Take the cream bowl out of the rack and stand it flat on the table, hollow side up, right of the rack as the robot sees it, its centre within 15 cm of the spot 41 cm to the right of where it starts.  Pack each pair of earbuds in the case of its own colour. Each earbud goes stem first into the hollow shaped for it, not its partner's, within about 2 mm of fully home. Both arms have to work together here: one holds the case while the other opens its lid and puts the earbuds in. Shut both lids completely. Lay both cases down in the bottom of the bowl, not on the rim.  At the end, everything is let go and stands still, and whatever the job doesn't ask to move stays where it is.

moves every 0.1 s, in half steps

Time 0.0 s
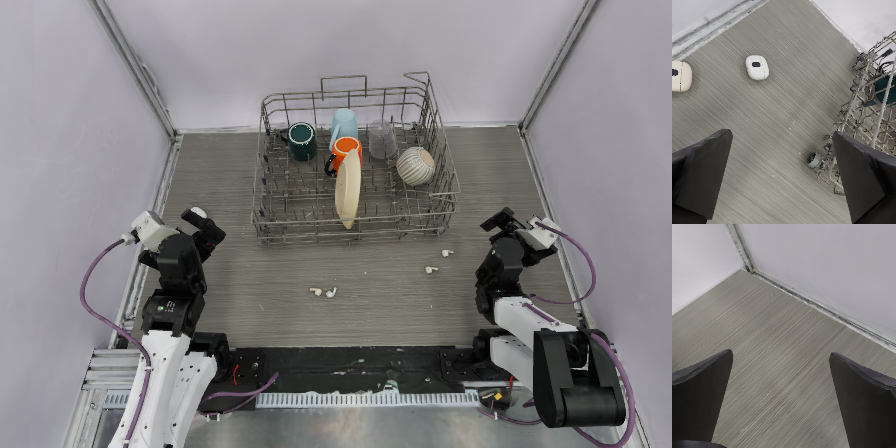C559 R604699367564503577574525437088 L414685355459531586575458550089

R494460521500498500500 L494472503487504511500
R488422543498496502500 L487444507474506521500
R470372559498488502500 L473436513448516539500
R451340565500482504500 L462436520432522551500
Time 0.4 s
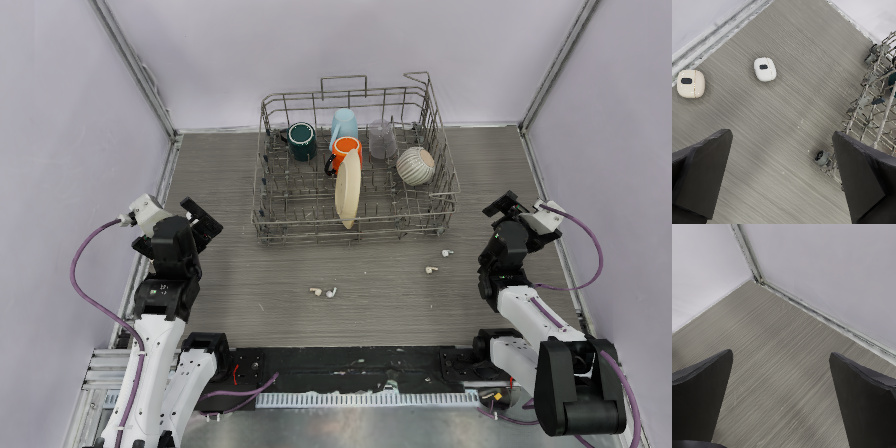C559 R603686373563501578575526439088 L412679357458539582580472554089

R423348547489468507500 L450476517414534560492
R402366530477460508500 L447508511401542562492
R377390508467446509490 L443528506395554560490
R358404492463436508490 L441530504394560554495
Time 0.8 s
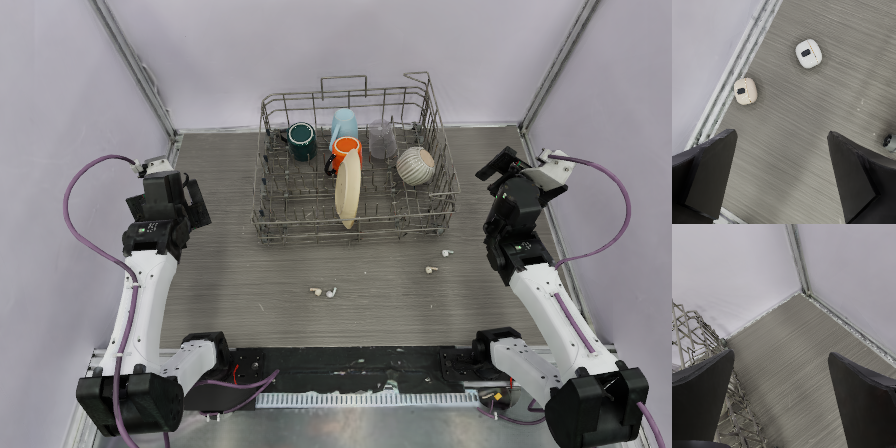C559 R588659380546504589585529455083 L403681362457564564589519542079

R336444473455422512482 L437536508395568546492
R323470460448412513489 L435534510396574538495
R307514456440402516482 L431546511397580526492
R299546456436396518489 L429558511398584518495
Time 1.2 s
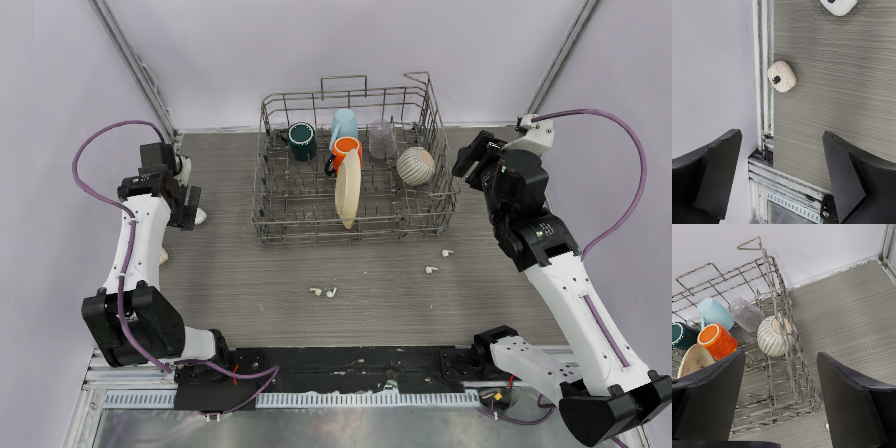C559 R562649377504522597595529489063 L393690365461584537590543496070

R297580459434394521481 L427576509401590504493
R299594460435392528488 L429588509402592494500
R314598469442398536490 L433602505411592483500
R325592478447404543500 L437614504420588476500
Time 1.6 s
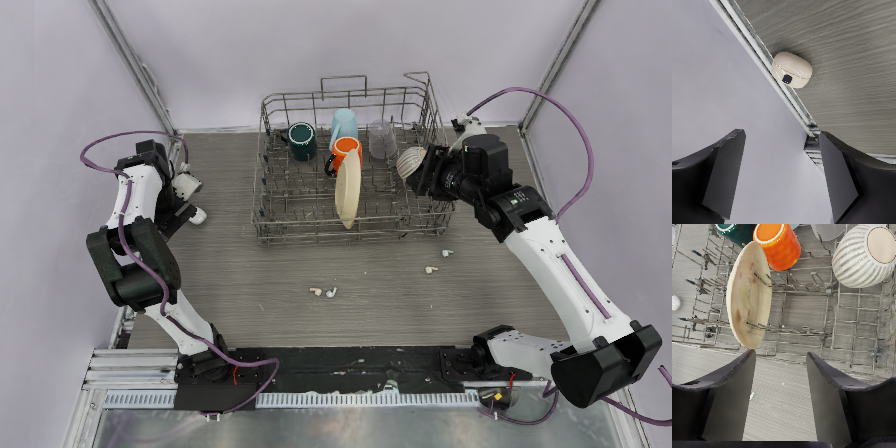C559 R535667374457551574588541522047 L380707368472596505580526445065

R352578491461420546500 L454614493438576474500
R375570505473434546500 L465604492454562473500
R408546511488454537500 L481576494472544481500
R434520515497470530500 L490556497485530486500
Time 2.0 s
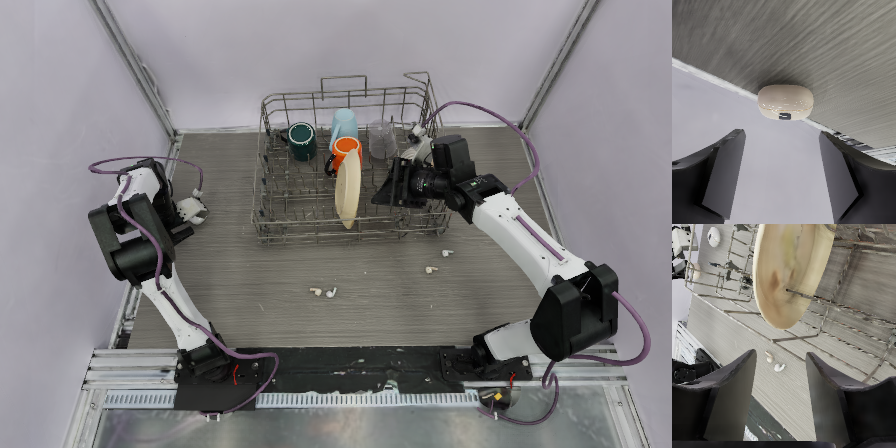C559 R519682373432556548573560534046 L375723366482598488565503424065

R458490514506482521500 L498532500493520491500
R475476510510490517500 L502516496495512493500
R485478507509494511500 L502508496497508494500
R489484505507496509500 L503506492495504493500
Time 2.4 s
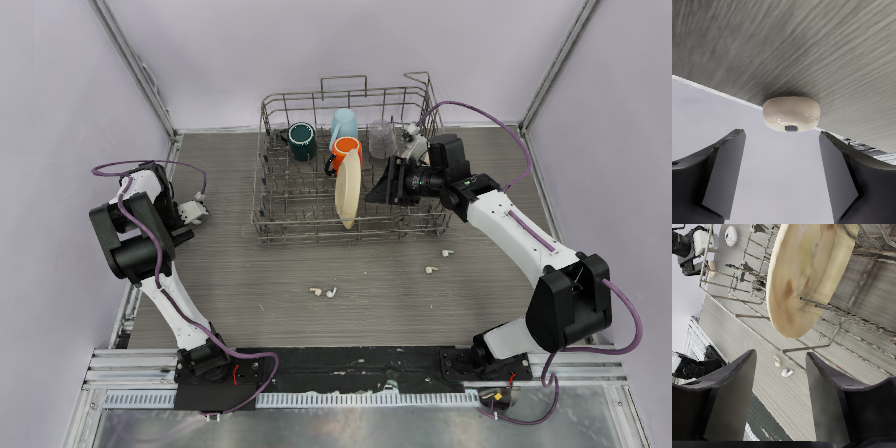C559 R515682375425550544566564539046 L374726368482598489559502420065

R492486501505496507500 L503506490495504493500
R494490501504496504500 L503506488495502493500
R494492499 L503504488494502495500
R496494500 L505504490494502495500
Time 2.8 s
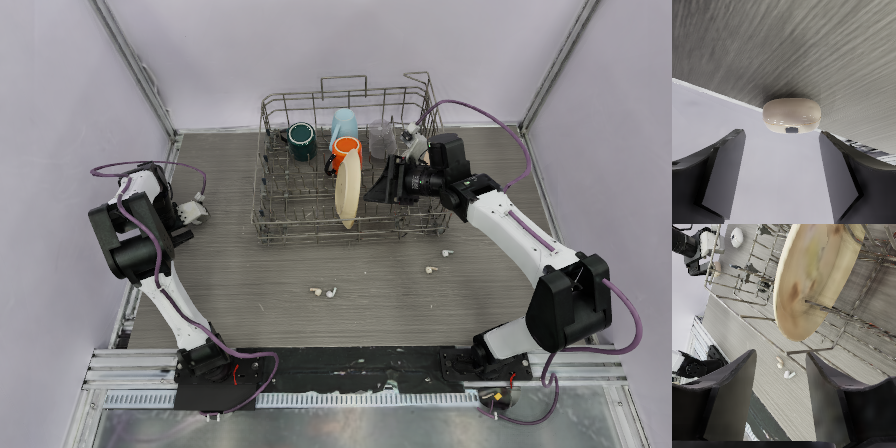C559 R514681375424548544564565541046 L374726367483598489559501419065

R498496502 L505502490494502497500
L505502492
L503498494
hold
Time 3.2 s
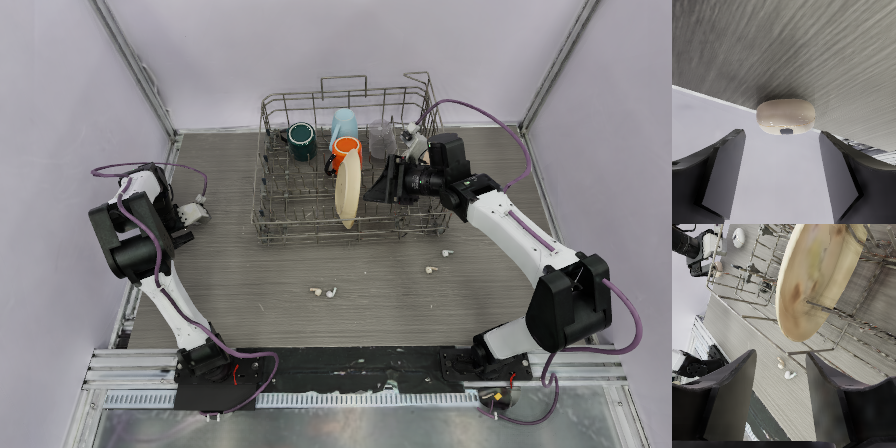C559 R514680375423547543564565541046 L374727366485598487558498419065

hold
hold
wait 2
R488500519500502504500 L498508500502490500500
R474502536499502508500 L498518498502482500500
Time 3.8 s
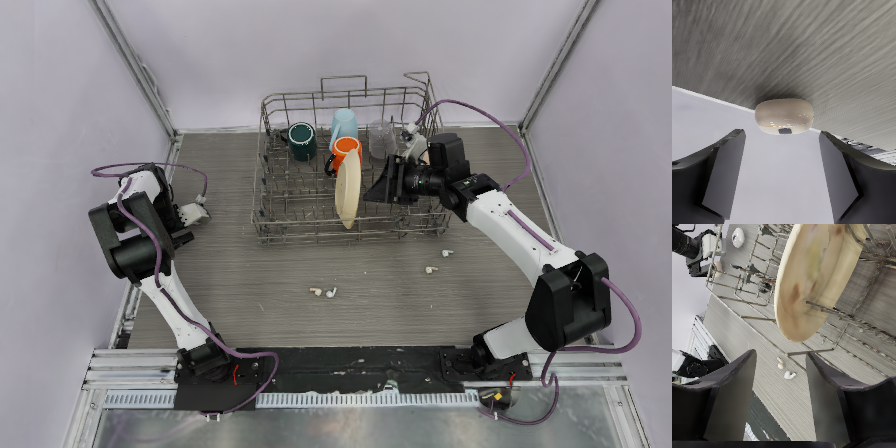C559 R514681376424548543564566540046 L374727366485598486558498419065

R461508544501502508500 L496530496502482500500
R455504546503500506500 L496542498502484500500
R454494536507500507500 L494542499504488502500
R455486528510500505500 L496538504504490502500
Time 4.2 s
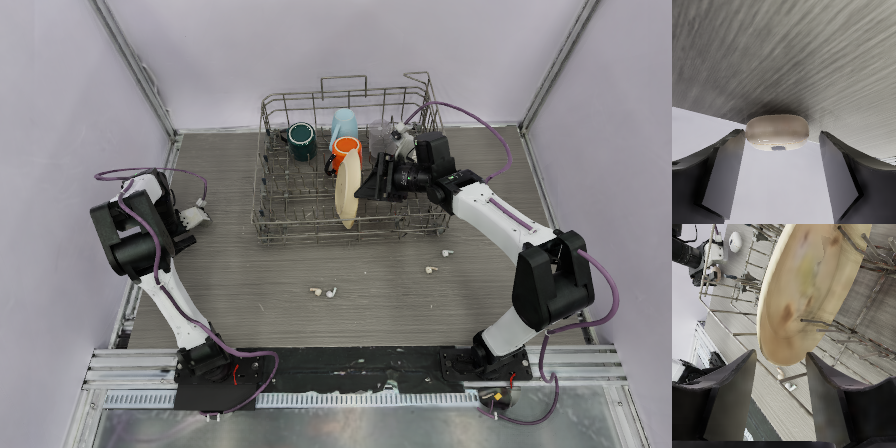C559 R509686381423548541563568538046 L374731365486598484562496421065

R470482521510502505500 L495526508506492503500
R482480518510502503500 L493516509506492503500
R490480515508504501495 L493510507506494503500
R493480513508504501495 L495508506506494503500
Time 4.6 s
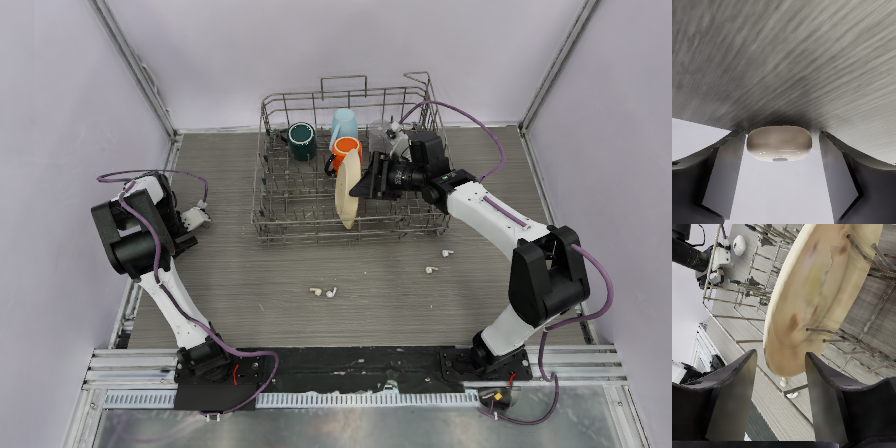C559 R506686382422546542562568539043 L374733365486598484562496422065

R495482512508504501500 L496506504504494502500
R493484509506502501500 L496506504504494502500
R495486508506502501500 L496504504504494500500
R495488506 L498504504
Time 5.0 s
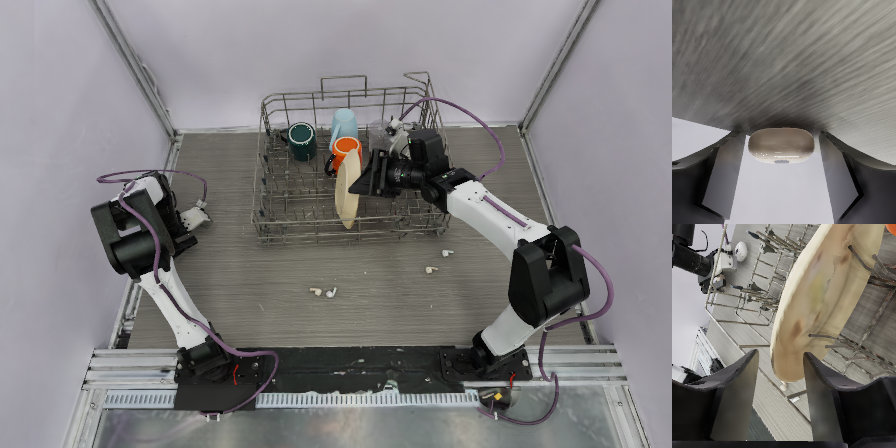C559 R506684383422545544562568540042 L374734365485598485564498423065

R498496504502500500483 L498504502502498500494
R500500500500500500483 L500502500500500500494
R500500500500500500488
hold
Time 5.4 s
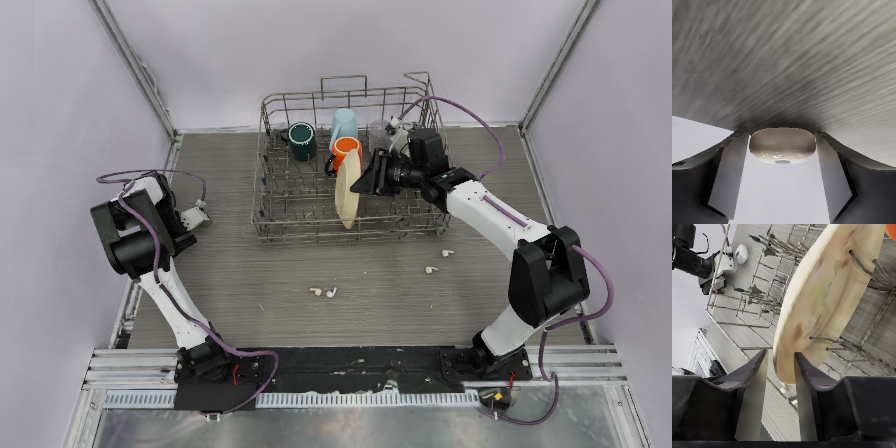C559 R505684384422545544562567540025 L374734365485598486565499424060

hold
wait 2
R500502498500500500484 L500502500500500500487
R500502498500500500484 L500502500500500500487
R500502498500500500489 L502502502500500500490
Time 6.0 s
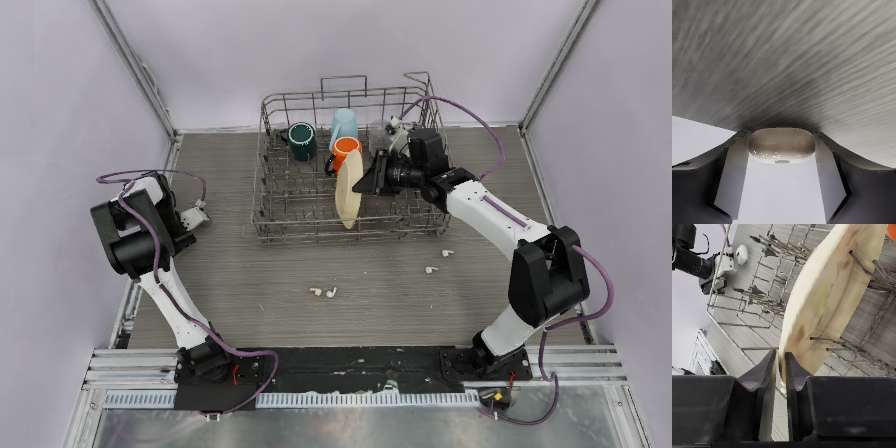C559 R505684384422545545562567540009 L374734365485598485565499424054

L502502500500500500492
L502502500500500498492
L500502500500500498492
R502502498500500500492
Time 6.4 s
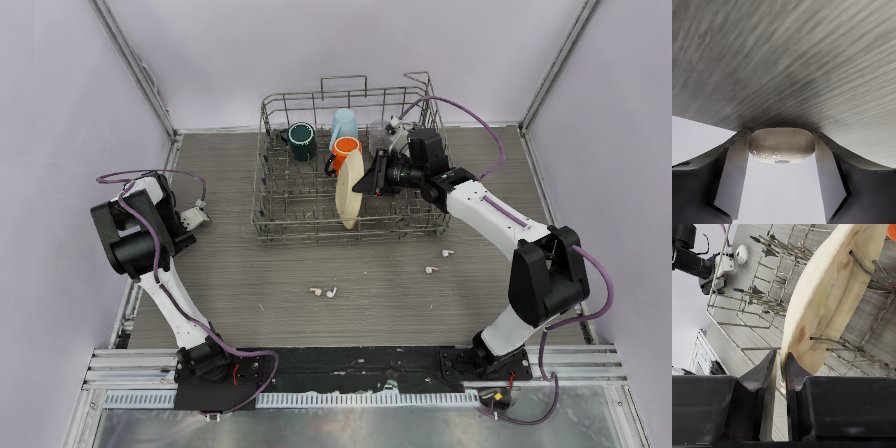C559 R505684384422545545562567540007 L374734365485598485565499424054

R502502498498500500492
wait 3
L502496502
L502490502
L502484502
L502478502
L502478502
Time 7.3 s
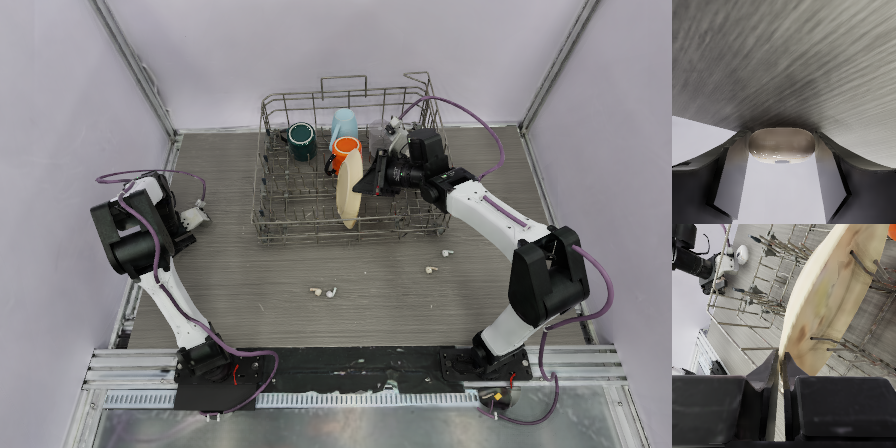C559 R505684384422544544562568540004 L374734365485598485565499424054

L502478502
L502480502
L502480502
L500480502
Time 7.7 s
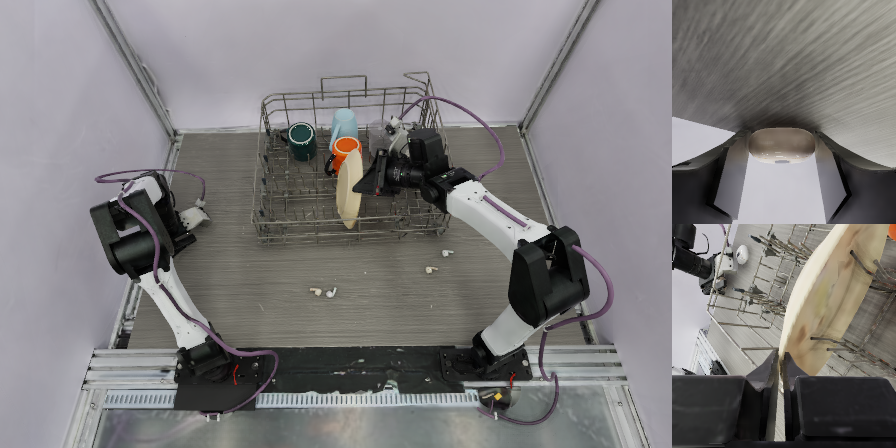C559 R505684384422544544562568540004 L374734365488598485565497424054

L498482504
L496484504
L496488504
L496490504
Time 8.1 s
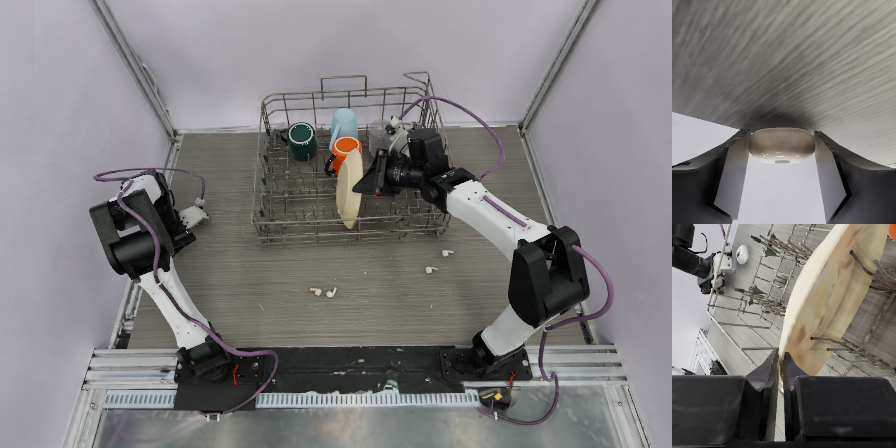C559 R505684384422544544562568540004 L374733365488598485565496424054

L496492504
L496492504
L496492504
L496492504
L498492504
L498494504
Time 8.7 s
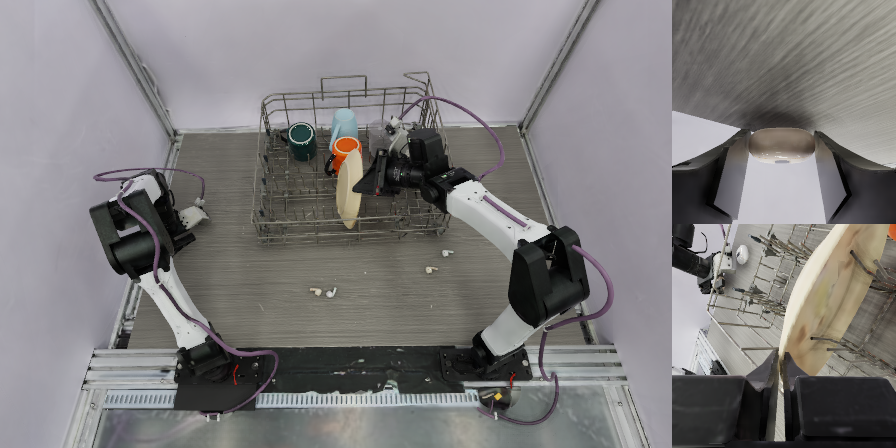C559 R505684384422544544562568540004 L374732365487598485565496424054

L498494502
L498496502
hold
hold
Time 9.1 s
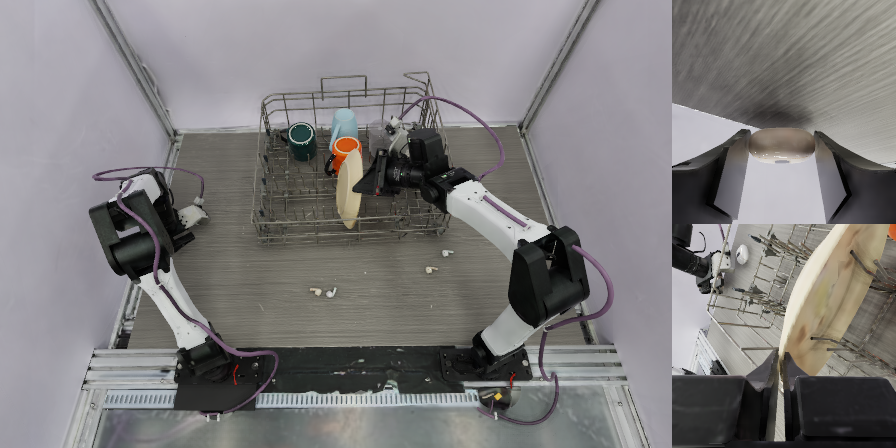C559 R505684384422544544562568540004 L374731365487598485565498424054

hold
hold
R500490498 L522480500500492500490
R500480498 L542458498502484500490
R502468498500500502497 L581454492502466500490
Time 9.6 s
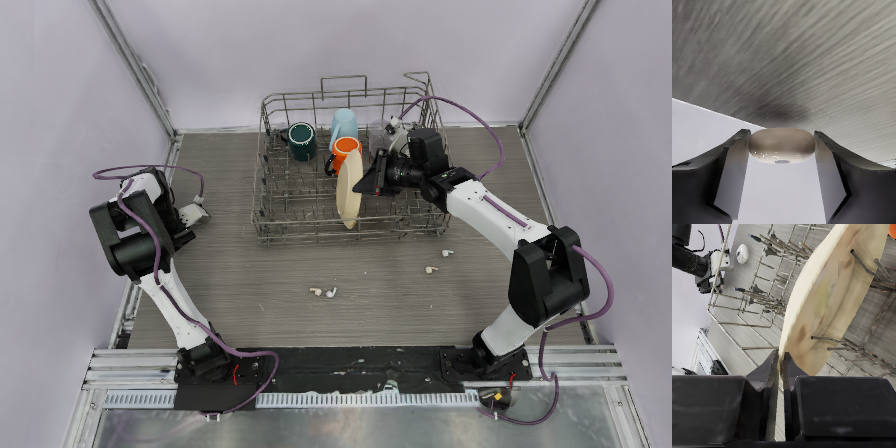C559 R505683383422545544562568540004 L376729365486598486568499427054

R504458500500500504497 L616456486502454498490
R510448503503500510497 L634482471498444496490
R514436503504500517497 L639506458494438495490
R517420508506500521497 L618538448491442493490
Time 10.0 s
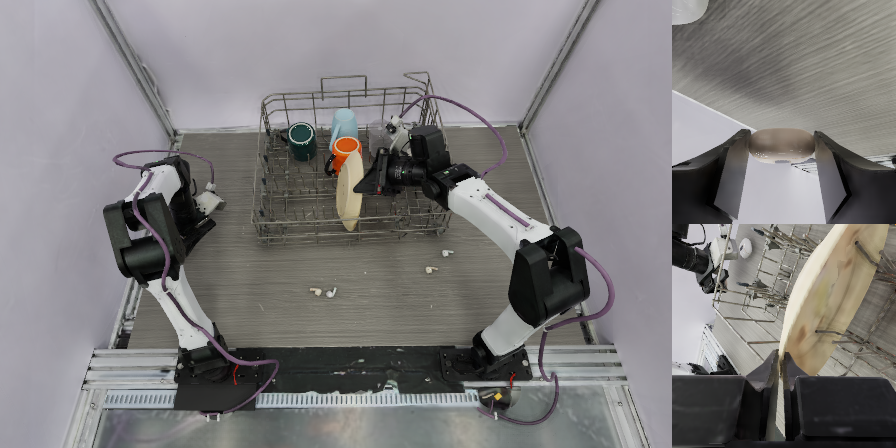C559 R506682382421546541560570538004 L392724366487598487581503442054

R517404508508502523497 L598556444489448493490
R513386509512502521497 L565558454490462495490
R507366507514502520496 L539556470494472495490
R504348504517500516496 L524544484496482496490
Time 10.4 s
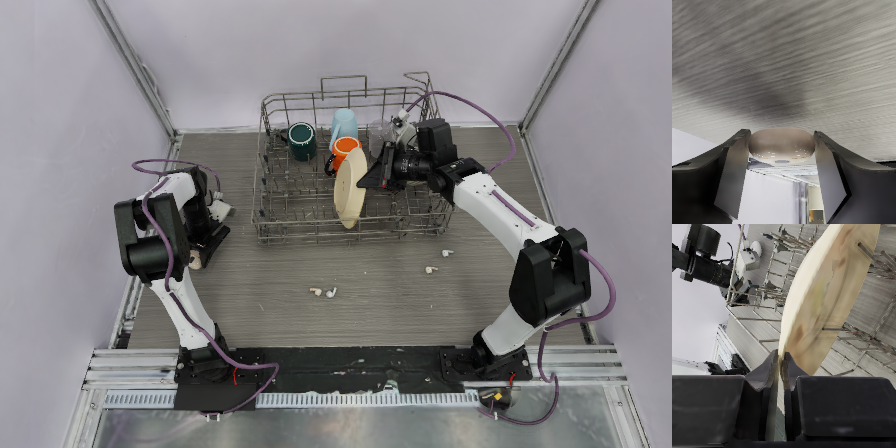C559 R508676383420544540558574534005 L401729360490598483590501456054

R504340504519500514496 L519538488496490496490
R502348500517500510496 L517532488494494495490
R500364500516500506496 L516530483492496495490
R500390500514500503496 L516528482490498495490
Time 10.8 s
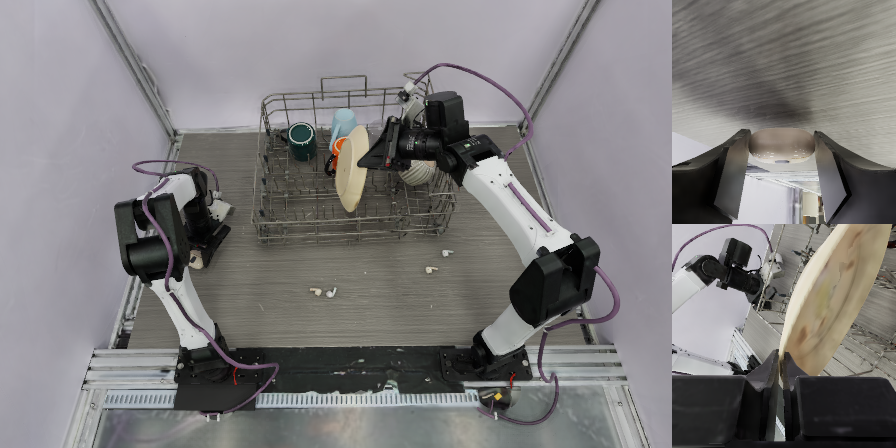C559 R507660383419541541556575536004 L401730361490598485591503459054

R498414504512500501497 L516528482491498493490
R497450510510500499497 L516526480489498493508
R497476514508502499497 L514524481490498495500
R496484518510502501497 L511518487492500495500
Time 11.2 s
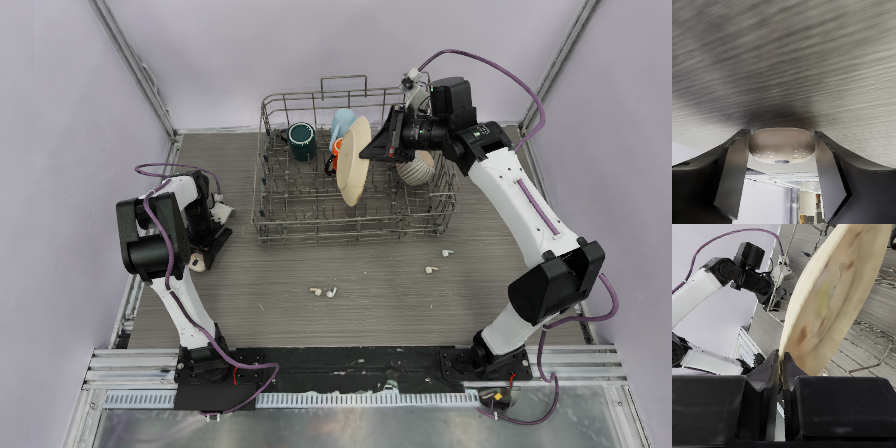C559 R508652381419542541557575535004 L402733360492598482591500459055

R496480518514502501497 L507512493
R494474519516500504497 L502504498
R494474521518500504497 L500498502500500500514
R494474519518500504497 L498496502500500500509
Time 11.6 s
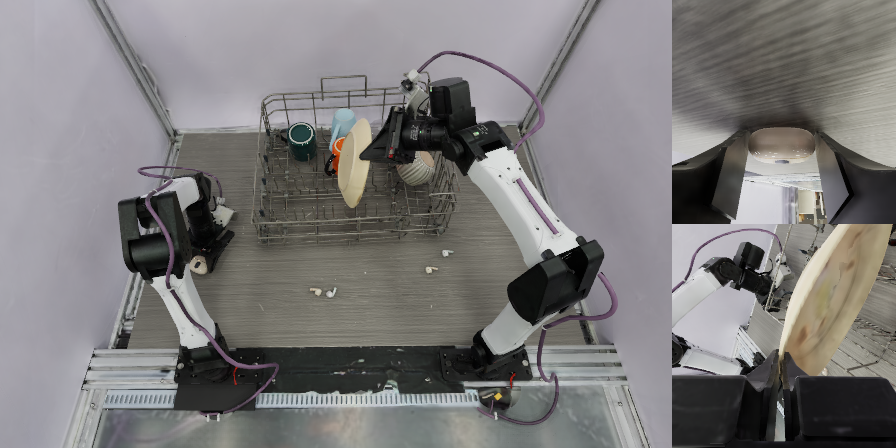C559 R508653382420543541557574535004 L403734359493598481591499459061

R494472518516500504497 L500484502500500500507
R494472516516500504497 L500470504
R495478512512500503497 L500448504
R497490506506500503497 L499428508
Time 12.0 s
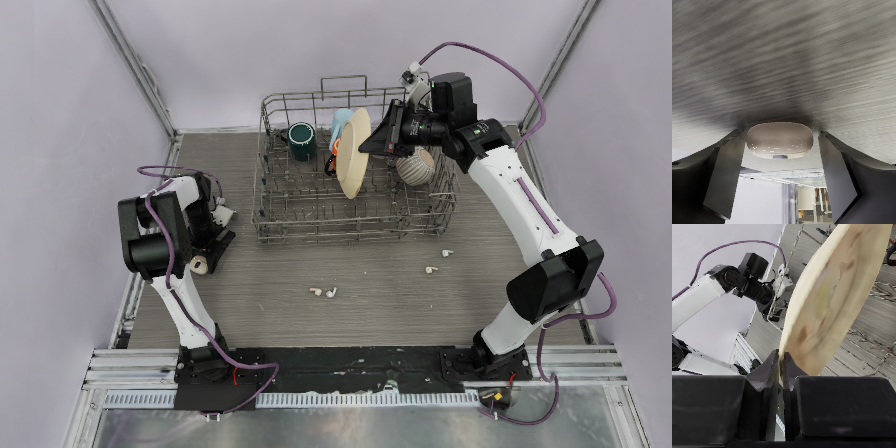C559 R508649384419539544556573540004 L403732358493598479591497459064

L497412508513496489500
R498504498 L496402502522492478500
R498506496 L493418489546486458500
R498506496 L486440482564484446500
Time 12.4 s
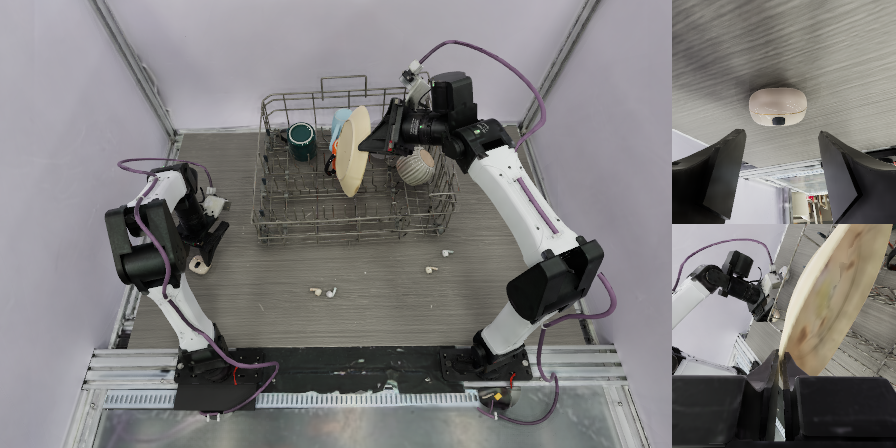C559 R508649384419538544556572540004 L403723358505599490593492465064

R500506496 L486472480586488442500
R500506496 L493496489600496444500
R500506496 L499504512615504457505
R498506496 L495496534623508472505
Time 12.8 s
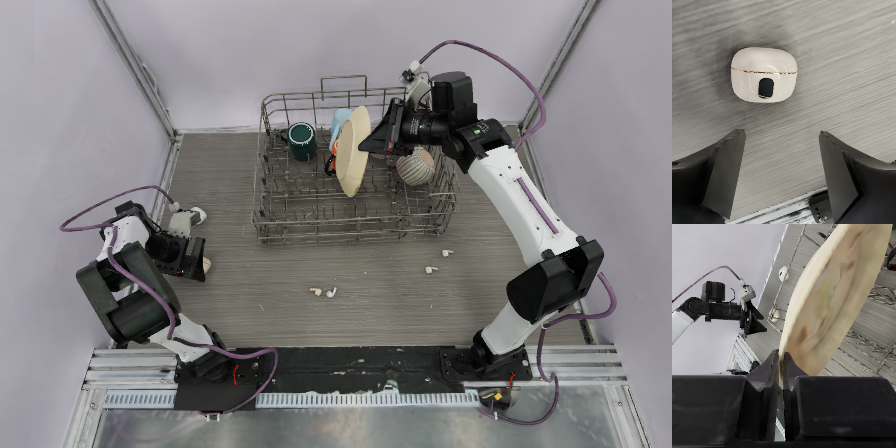C559 R508649384419538544556572540004 L402724347530591528593478472067

R500506498 L491488545622512490500
R500504498 L489480551614514503500
R500506498 L487476553593514511500
R500506498 L487474551573514515500
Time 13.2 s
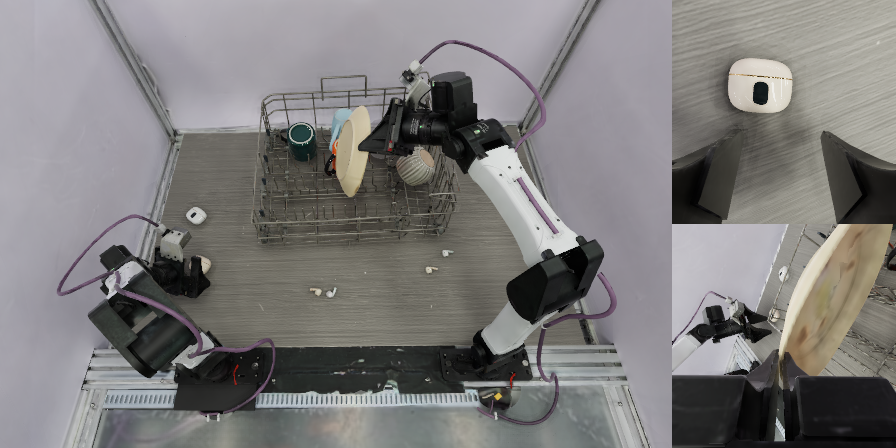C559 R508649384419538544556572540004 L403728347534570563593486465068

R500504498 L483470547551512515500
R500506498 L484470539537510514500
R500504498 L483470528527506511500
R500504498 L486474521521504508500
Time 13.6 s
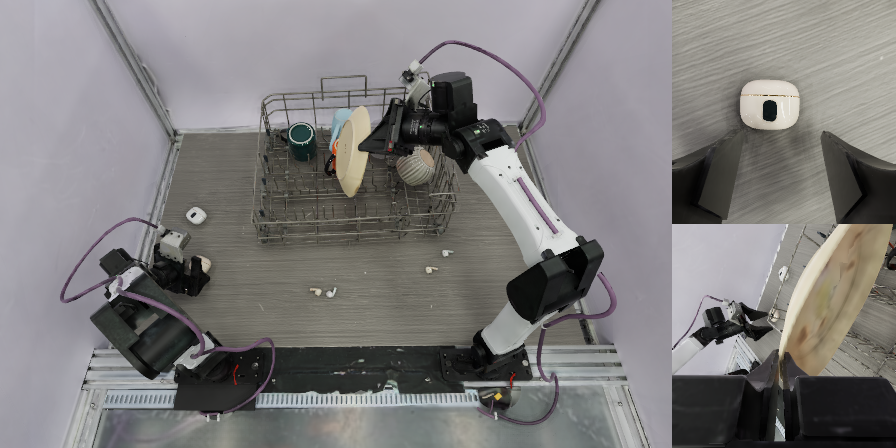C559 R508649384419538544556572540004 L402727350534563570592493461068

R500504498 L488478515517504508500
R500504498 L491480513517504508500
R500504498 L493482511513504507500
R500504498 L495488508510502505500
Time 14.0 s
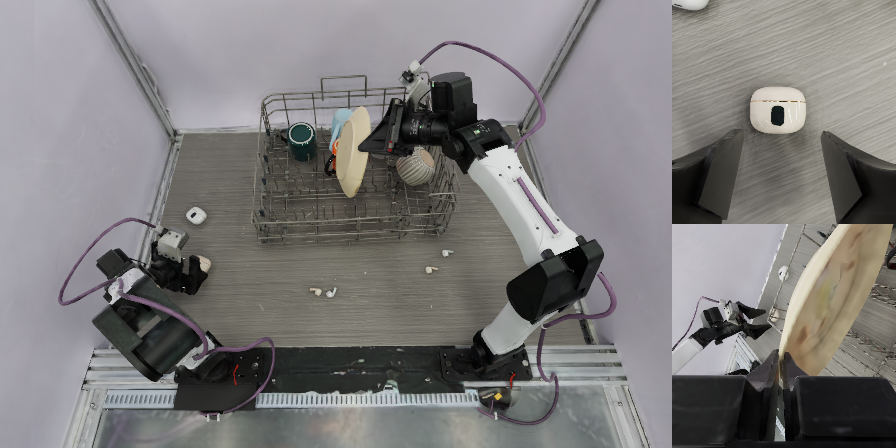C559 R508649384419538544556573540004 L401725352533560573592498460068

L498494504
hold
hold
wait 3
R490478497504500496497 L501512506
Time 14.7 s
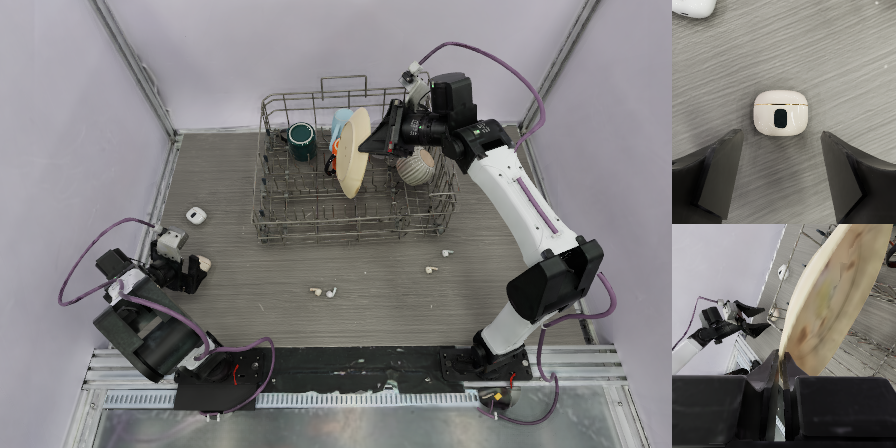C559 R508649384419539544556573540004 L401724352533559574591500459068

R482456496509500493497 L503522514
R483460488524500478497 L504534519
R490466481542500466497 L504542519
R513490475555500451497 L504540517
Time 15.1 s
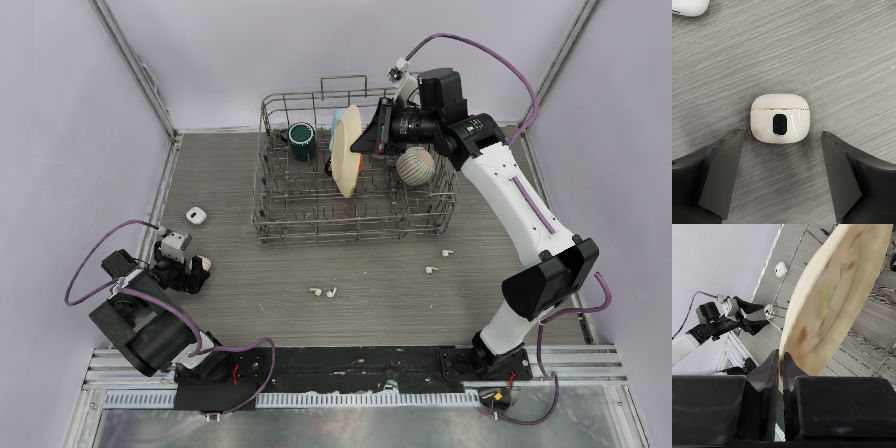C559 R503648381421543544561565546004 L401728354534558574591500459068

R531500473564500442497 L500534516
R551490475572498439497 L497526514
R561486476577498435497 L495520512
R568486481577496433497 L495516506
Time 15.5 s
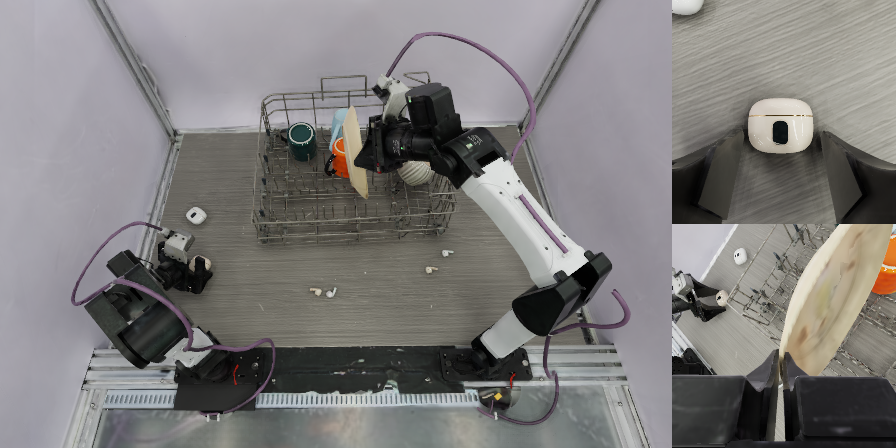C559 R506650375431549553571531563004 L401731355533557575591500459068

R570490487575496431497 L498512504494498501500
R575490490572494427497 L500512502494498499500
R579486492572494427497 L500512500492498499500
R583482492570490425497 L500512500492498499488
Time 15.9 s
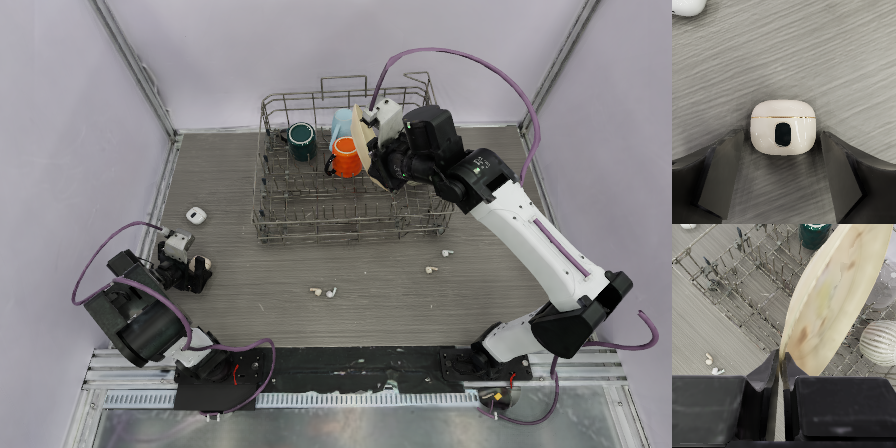C559 R513652370443552563569489572004 L401731356533557575591500459067

R585482491568490424497 L500510500494498499488
R587478495564486424497 L498508500494498499477
R587480497560482422497 L496508498494498499485
R602486506554480421497 L496506496494498499489
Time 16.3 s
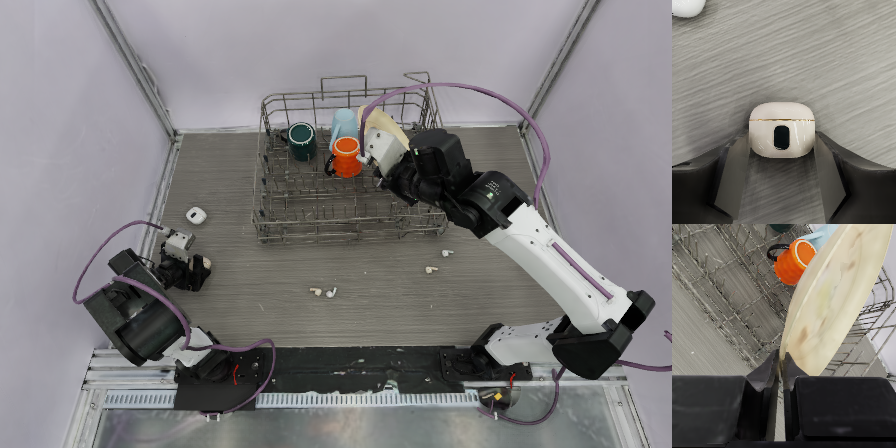C559 R522653367451553570553455571004 L402731356534557575591500459054

R615492514550478419497 L496506496494498501489
R644496525542484422497 L497500494494498501489
R669494537536490425497 L495494491
R681494538529498433497 L495488489
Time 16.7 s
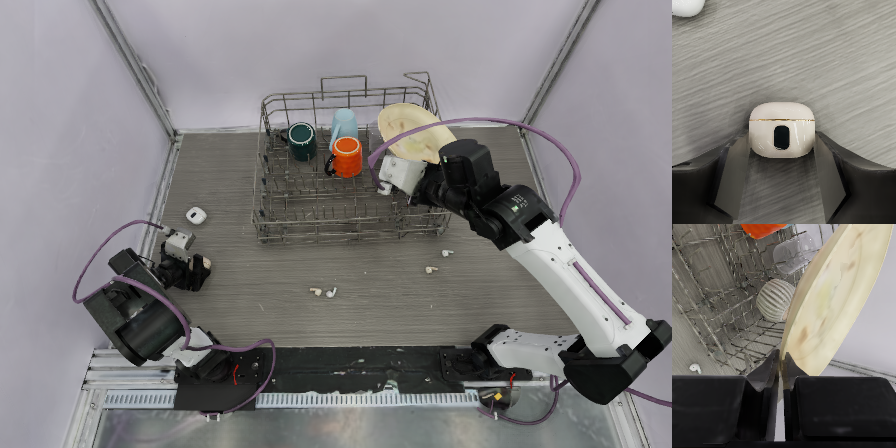C559 R543655370466555576524427564004 L402731356534558575591500459054

R676498530520498440497 L495484487
R667508515512498445497 L495484489
R660514506507498452497 L497484492
R651530493500498458497 L496484496
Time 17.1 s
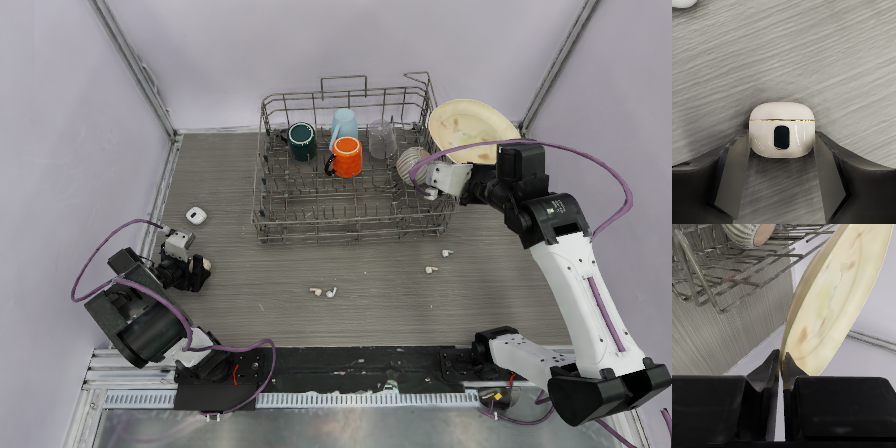C559 R568657373482558580511421560004 L402731355533560573592498460054

R644544484496498463497 L496484498
R622570482491496473497 L494484499
R606590485488492481497 L494486499
R586610503491488487497 L494486501
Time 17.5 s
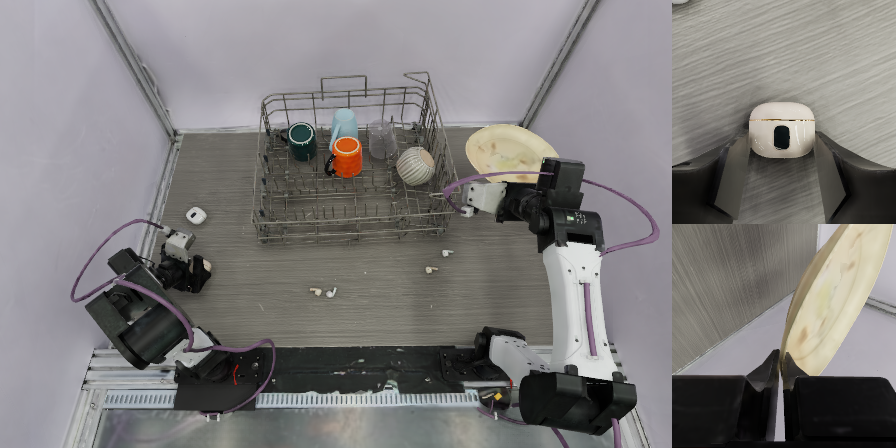C559 R593673368495568573505427568004 L402731354534561572592497460054

R574612526501486490497 L491486505506502503490
R558612544513486491497 L491486509508502503490
R547614553519486492497 L493488511508502503490
R530610543523488490497 L497492508506502501490
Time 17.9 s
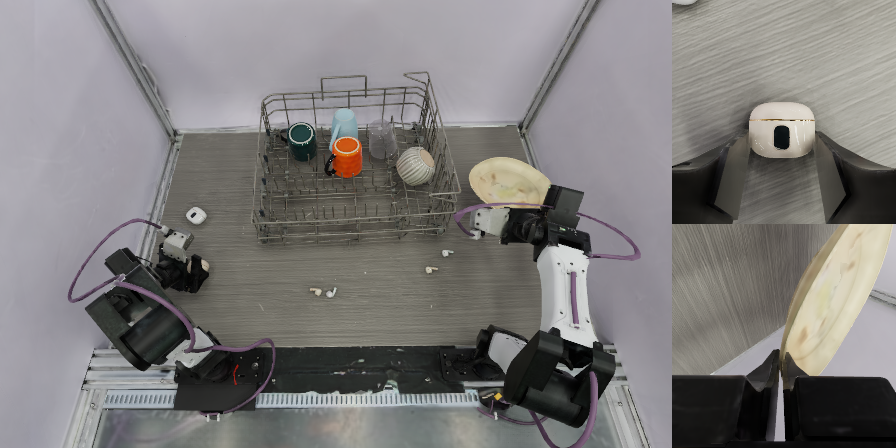C559 R601695369492572569504431573004 L401730354533561572592498460054

R519602534525492490497 L501494506
R510586519525494488497 L501494506
R507572511525496488497 L501494506
R509554513525496488497 L501494506
